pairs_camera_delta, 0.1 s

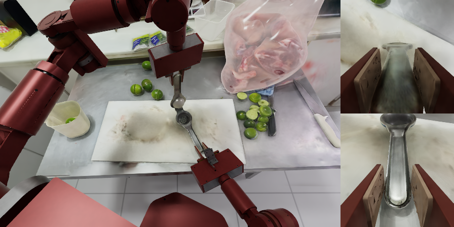R 112 128 595, -32 -46 83, 91 -38 14, 23. L 19 -115 545, 3 42 91, 92 -38 14, 27. Base. Head 25 58. Camera 611, -9 -54 -84

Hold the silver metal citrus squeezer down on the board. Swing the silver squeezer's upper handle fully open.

R: position x=-3 y=+1 z=-1 rotation rx=+0.2 ry=+1.1 rz=+2.0 grip=-6 | L: position x=-13 y=-33 z=+34 rotation rx=+3.8 ry=-0.3 rz=+2.1 grip=-5 | base forward=+0 left=+0 turn_left=+0.0 | head pan=-0.1 tilt=+0.0
